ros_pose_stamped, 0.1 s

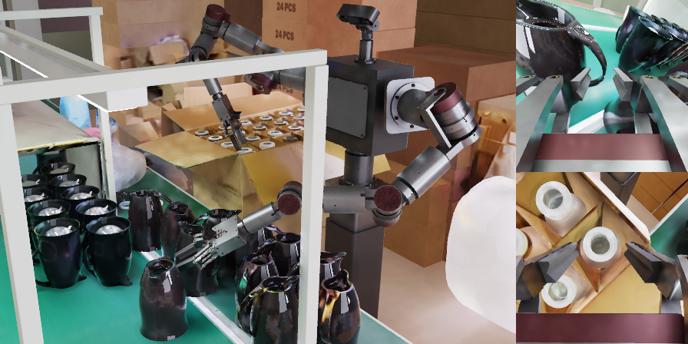R 187 -378 263, -29 31 -91, 71 71 1, 70. L 691 97 148, 64 -55 -54, -48 -83 29, 36. Camera 1329 1414 936, -53 -78 -34, -83 56 0
right_pose: {position: {x: 0.1870, y: -0.3784, z: 0.2627}, orientation: {x: -0.374, y: -0.902, z: -0.087, w: 0.199}}
right_gripper: {position: 0.0703}
left_pose: {position: {x: 0.6907, y: 0.0970, z: 0.1479}, orientation: {x: 0.862, y: -0.158, z: 0.414, w: 0.246}}
left_gripper: {position: 0.0357}

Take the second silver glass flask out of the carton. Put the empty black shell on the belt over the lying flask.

right_pose: {position: {x: 0.1830, y: -0.3752, z: 0.2536}, orientation: {x: -0.377, y: -0.901, z: -0.083, w: 0.200}}
right_gripper: {position: 0.0691}
left_pose: {position: {x: 0.7027, y: 0.0814, z: 0.1389}, orientation: {x: 0.860, y: -0.155, z: 0.416, w: 0.253}}
left_gripper: {position: 0.0285}
